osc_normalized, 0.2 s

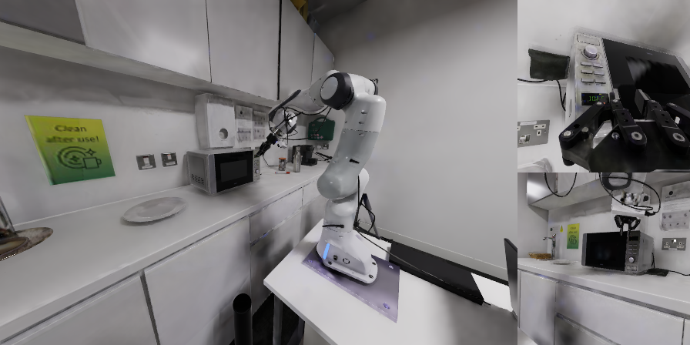R 584 -133 232, 54 37 -76, -37 91 18, 31. Camera -139 627 353, 67 -70 -24, -72 -69 0

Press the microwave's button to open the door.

[-0.022, -0.047, -0.320, 0.000, 0.022, 0.052, 0.32]
